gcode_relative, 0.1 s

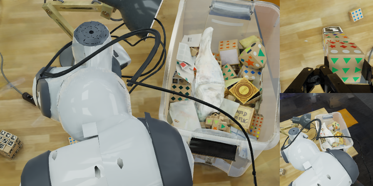R 569 -114 177, 10 1 -99, 57 82 7, 57. Camera 1 22 1237, 44 -21 -87, -42 -91 0

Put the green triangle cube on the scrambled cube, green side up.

G91 G1 X-0.7 Y-0.1 Z-2.4 A0.0 B0.0 C0.0 S17.0
